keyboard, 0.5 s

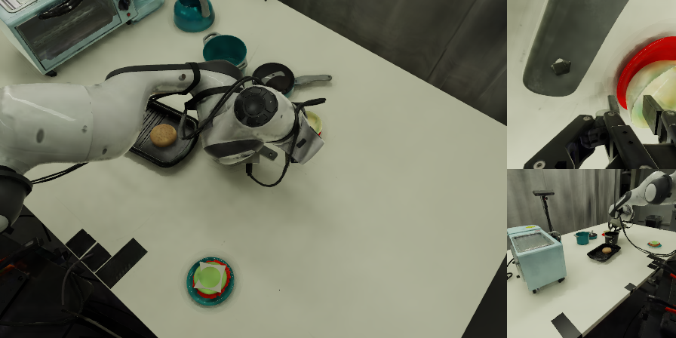R 117 810 491, 35 87 35, 2 -38 93, 30. Camera 845, -1 89 45, 100 1 0

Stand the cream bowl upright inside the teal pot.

> d1 w1 x1
